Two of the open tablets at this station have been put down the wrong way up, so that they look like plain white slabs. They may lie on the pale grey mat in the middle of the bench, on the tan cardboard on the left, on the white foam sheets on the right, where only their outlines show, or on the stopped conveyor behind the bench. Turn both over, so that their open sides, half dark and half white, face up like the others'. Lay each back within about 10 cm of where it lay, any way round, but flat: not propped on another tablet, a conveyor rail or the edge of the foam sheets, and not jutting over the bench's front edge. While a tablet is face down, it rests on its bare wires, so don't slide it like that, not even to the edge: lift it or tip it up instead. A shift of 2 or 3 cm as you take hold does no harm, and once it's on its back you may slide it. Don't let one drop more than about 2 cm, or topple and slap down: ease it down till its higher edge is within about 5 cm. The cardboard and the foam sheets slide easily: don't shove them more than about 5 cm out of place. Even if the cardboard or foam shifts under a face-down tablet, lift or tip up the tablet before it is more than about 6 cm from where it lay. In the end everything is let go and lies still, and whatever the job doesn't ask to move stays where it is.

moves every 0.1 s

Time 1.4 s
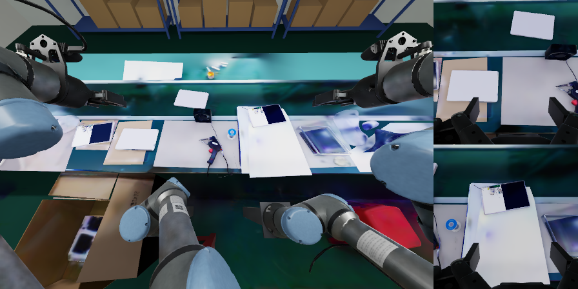C565 R590588328500586550600500501088 L408588328499588548600501500088

R496502503 L500502504
R492504507500500501500 L501504508
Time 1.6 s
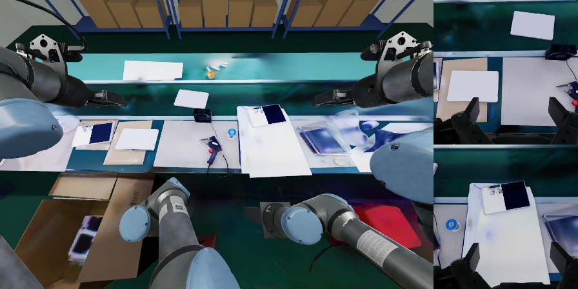C565 R589588329499586550600500501088 L408588329499588548600501500088

R482509517499500502500 L502510518499501498500
R474513524499500504500 L504515525498502497500
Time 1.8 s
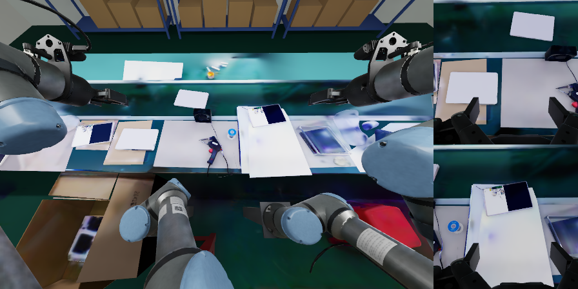C565 R586590332498587550600501501088 L409590332501588548600500499088

R460521535498500505500 L505522539498502496500
R452525541498501506500 L506526547498502496500
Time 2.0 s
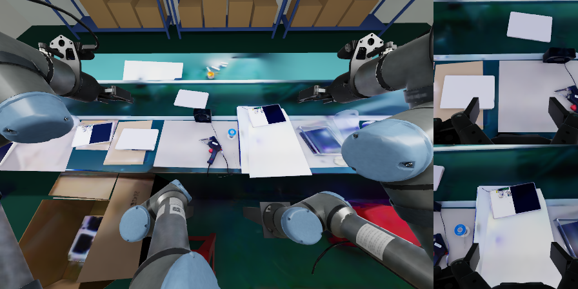C565 R579593338495587549600505501088 L410594339503588547600498498088

R447528547498501506500 L507530552498503495500
R447528547498501507500 L507531551497503495500
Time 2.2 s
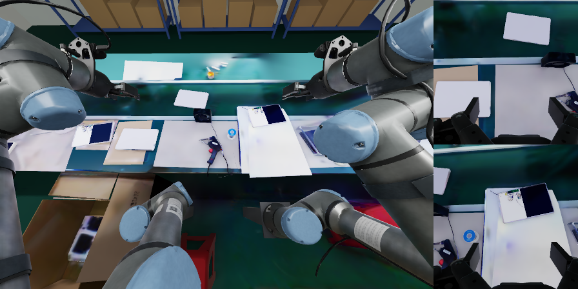C565 R569598346492587548600509500088 L411600348507589545600494496088

R447529547498500507500 L507528551498503495500
R447529546497501507500 L506529552497503495500
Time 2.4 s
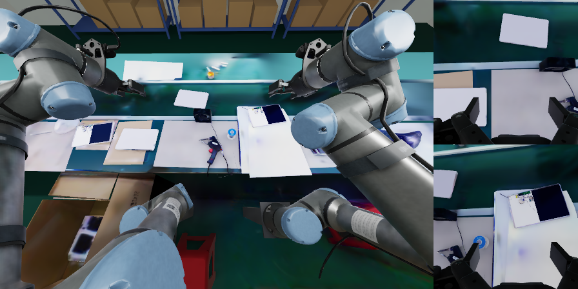C565 R560604354489588547599513500088 L412605357510589544599491494088

R447528546498501507500 L506529552498503495500
R447528546498501507500 L507530552497503495500
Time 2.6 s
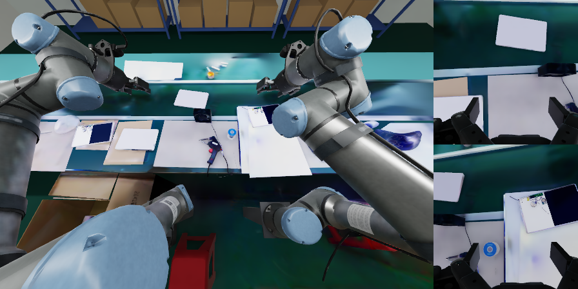C565 R550609363485588546599517499088 L413610367514590542599488493088

R447529546498500507500 L507530551498502495500
R447529547498500507500 L507531551497503495500
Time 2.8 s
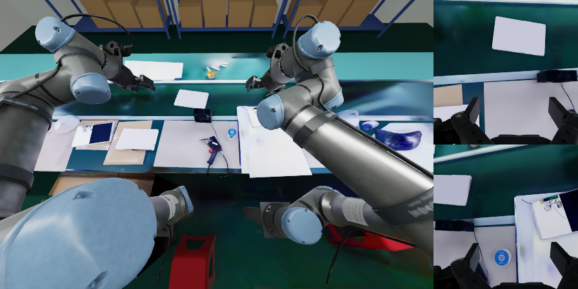C565 R541614371482588544598521498088 L414616376517590540598485491088

R448530547498500507500 L507531551498503495500
R448530546498501507500 L507531551498503495500
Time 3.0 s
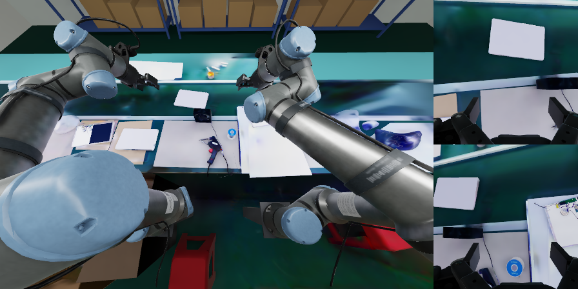C565 R531620379478587543597526498088 L415621385521590539598482490088

R448531546498501507500 L507532550498503495500
R447531546498501507500 L506533550498503495500
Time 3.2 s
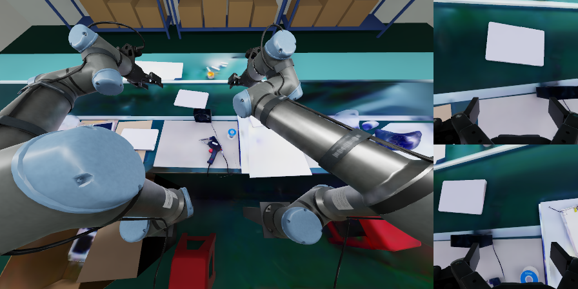C565 R522625387475587542595530496088 L416627394524590537597478488088

R448532546498500507500 L507534550497503495500
R448532545498500506500 L507534549497502495500
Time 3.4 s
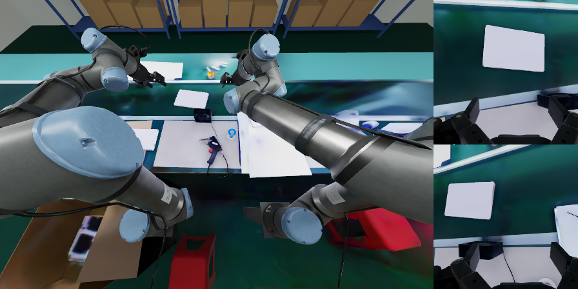C565 R513631395471586541594534496088 L417633403528589535596475487088

R449534545498501506500 L507534549497502495500
R448534545498501507500 L506535548498503495500
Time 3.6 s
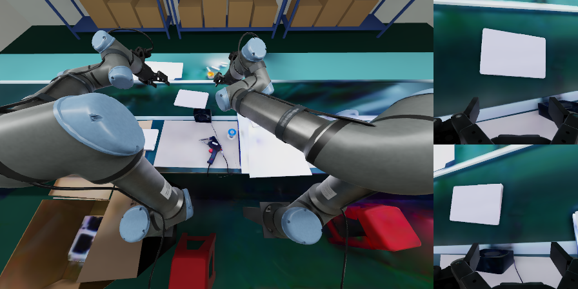C565 R503637403468586540593537495088 L418639411531589533595472486088

R449536544498501507500 L506536548498503495500
R449536544498500507500 L507538547498503495500
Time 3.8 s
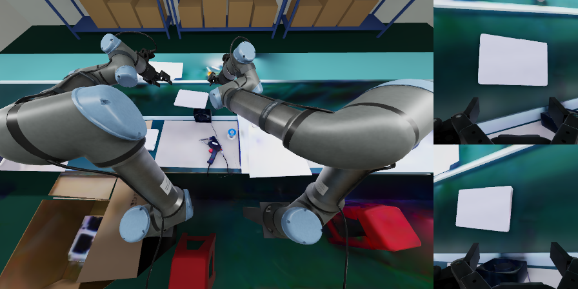C565 R494643411464585540591541494088 L419646420534588532594469485088

R450539543498500506500 L507540545497503495500
R451540543497500507500 L506541544497503495500
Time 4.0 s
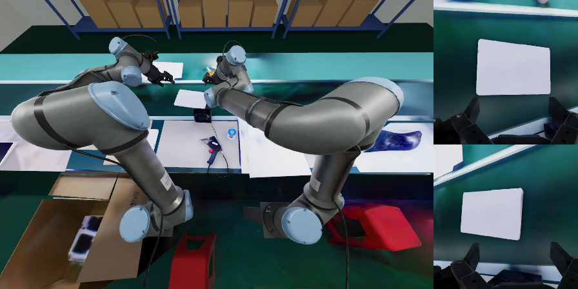C565 R485650419461584538589545493088 L420653428538588530593466484088

R453544541497501507500 L506543541497503495500
R455546540498501507500 L506545539498503495500
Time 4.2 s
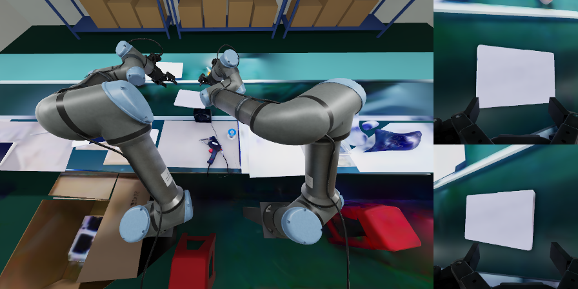C565 R477658426458583537587548492088 L421660435541587528591463483088

R464544531499501506500 L505542529498503496500
R472540523499500505500 L503538521498502496500
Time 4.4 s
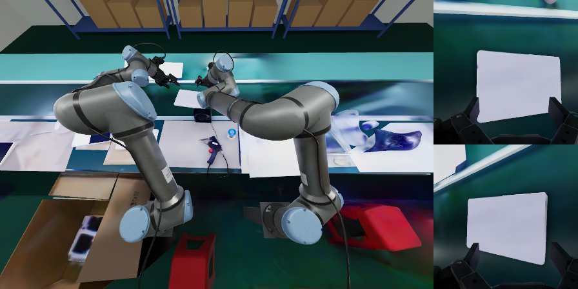C565 R471666432455581537585551491088 L421668440543586526590460481088

R485529511499500503500 L502526510
R492521506 L501519505
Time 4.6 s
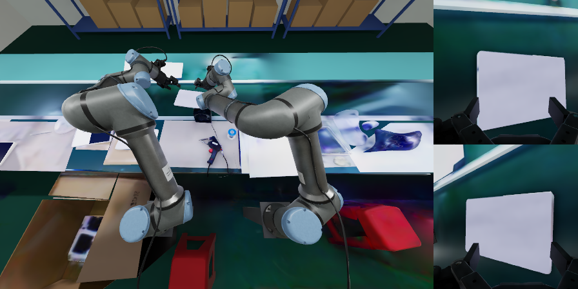C565 R468671434453581536584553491088 L422672442545586525589459481088

R498510501 L500508501
R499505500 L500504500
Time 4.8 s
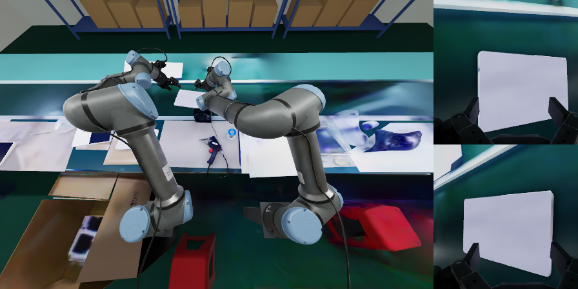C565 R468672434453581536584553491088 L421673442545586525589459481088

hold
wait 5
R500502504 L501503504
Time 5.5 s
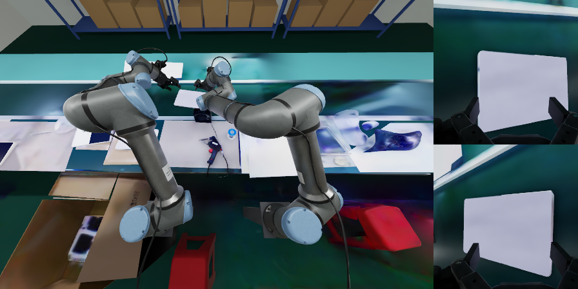C565 R468672434453581536584553491088 L422674442545586525589459481088

R501504509 L502505508
R502511520 L505511520
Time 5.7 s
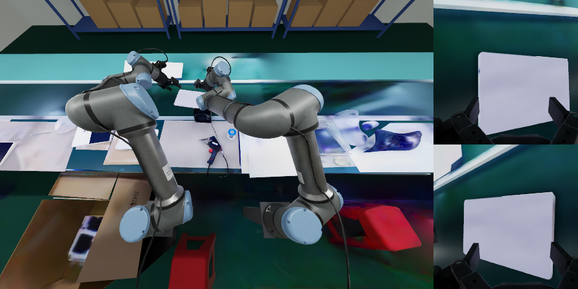C565 R467673436453581536584553491088 L422675444545586525589459481088

R505516529 L508515528
R505521533 L509521533
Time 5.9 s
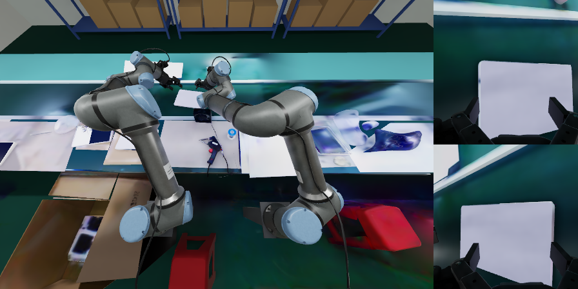C565 R468676441453581536584553491088 L423678449545586525589459481088

R506522533 L509522532
R505524530 L508524529
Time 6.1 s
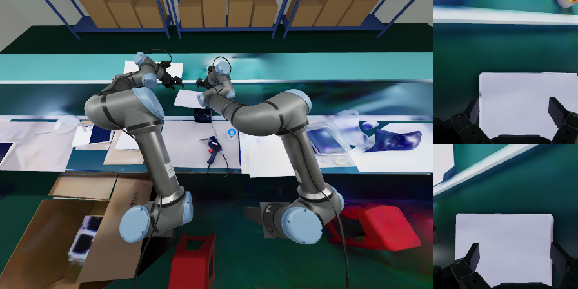C565 R469680447453581536584553491088 L425682455545586525589459481088

R505526529 L508526528
R504526521 L506525521
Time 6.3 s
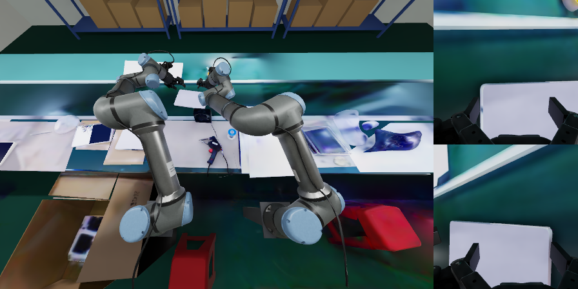C565 R469685452453581536584553491088 L426687460545586525589458481088

R503524516 L504523516
R502517507 L502515507
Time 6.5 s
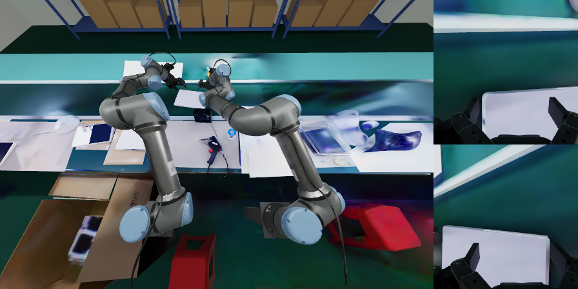C565 R469689454453581536584553491088 L427691462545586525589458481088

R502511504 L501510504
R500505501 L502504501
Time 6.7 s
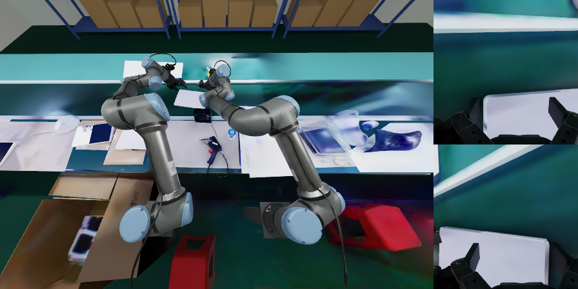C565 R469690454453581536584553491088 L427692463545586525589458481088

R498503502 L504503500
R496501502 L505500500
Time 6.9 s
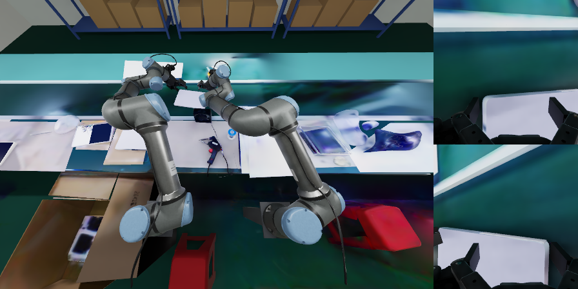C565 R469691455453581536584553491088 L427693462545586525589458481088

R496501501 L505499500
R497501500 L503498500
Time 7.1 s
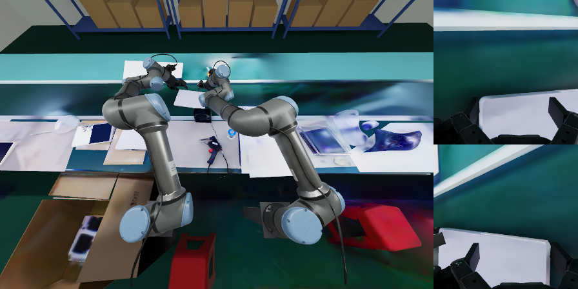C565 R469691455453581536584553491088 L428693462545586525589458481088

R498501500 L502498500
L502498500
